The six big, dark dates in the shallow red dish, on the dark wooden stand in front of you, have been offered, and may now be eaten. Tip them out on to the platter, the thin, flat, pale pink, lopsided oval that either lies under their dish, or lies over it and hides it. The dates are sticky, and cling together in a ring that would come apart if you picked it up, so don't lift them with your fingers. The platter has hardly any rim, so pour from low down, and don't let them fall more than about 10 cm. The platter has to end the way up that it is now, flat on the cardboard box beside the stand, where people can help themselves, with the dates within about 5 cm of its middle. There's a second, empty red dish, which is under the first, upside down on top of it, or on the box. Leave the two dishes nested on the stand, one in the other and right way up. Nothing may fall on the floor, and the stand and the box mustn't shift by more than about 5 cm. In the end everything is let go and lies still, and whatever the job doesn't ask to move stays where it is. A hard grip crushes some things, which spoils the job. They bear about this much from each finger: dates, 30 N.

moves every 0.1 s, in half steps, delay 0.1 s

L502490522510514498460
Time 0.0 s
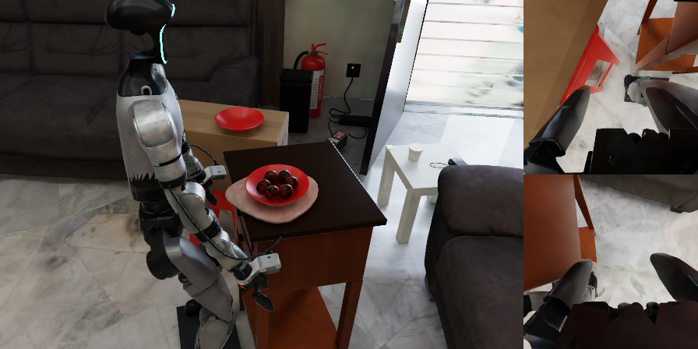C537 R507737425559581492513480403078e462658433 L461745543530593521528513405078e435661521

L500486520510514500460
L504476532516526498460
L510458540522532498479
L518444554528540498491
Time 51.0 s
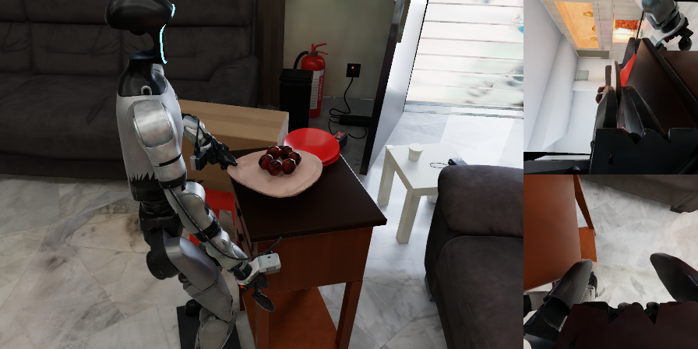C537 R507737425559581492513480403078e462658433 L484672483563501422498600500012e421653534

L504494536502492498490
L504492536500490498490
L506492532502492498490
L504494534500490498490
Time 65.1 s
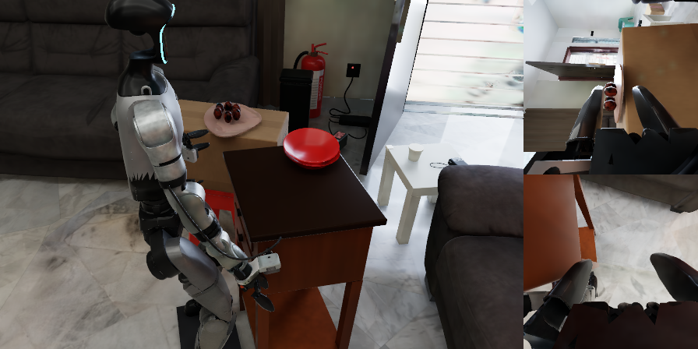C537 R507737425559581492513480403078e462658433 L458695558585502553499600498039e405654521

hold
hold
hold
hold
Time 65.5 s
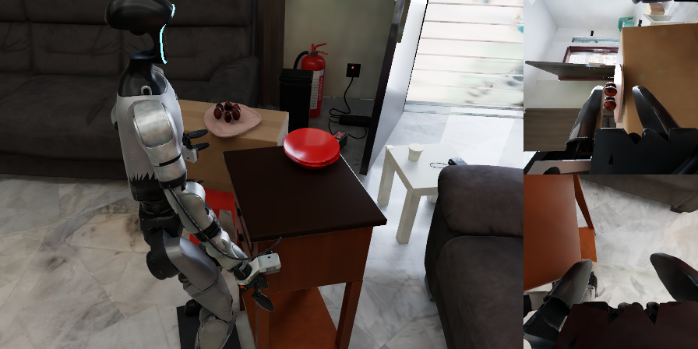C537 R507737425559581492513480403078e462658433 L458695559585502553499600498039e405654521

hold
hold
hold
hold
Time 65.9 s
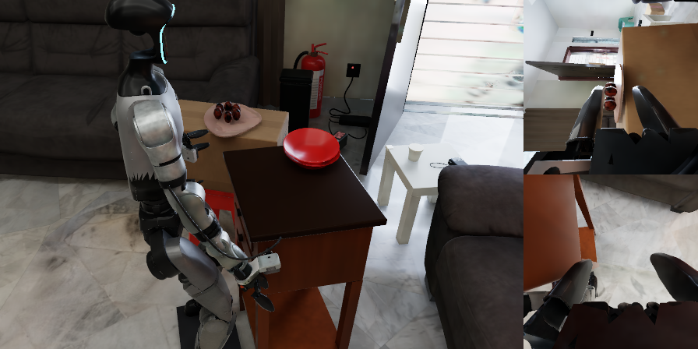C537 R507737425559581492513480403078e462658433 L458695558585502553499600498039e405654521

hold
hold
hold
hold
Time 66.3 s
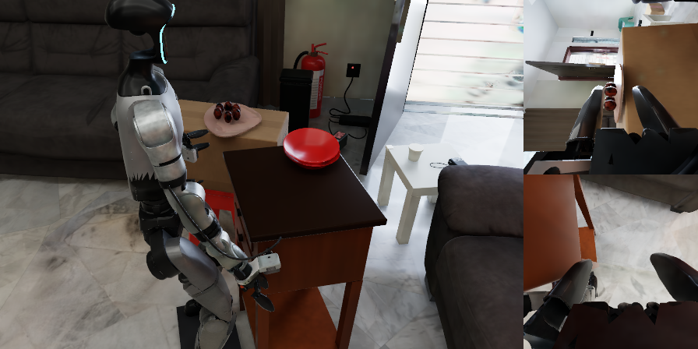C537 R507737425559581492513480403078e462658433 L458695558585502553499600498039e405654521

done
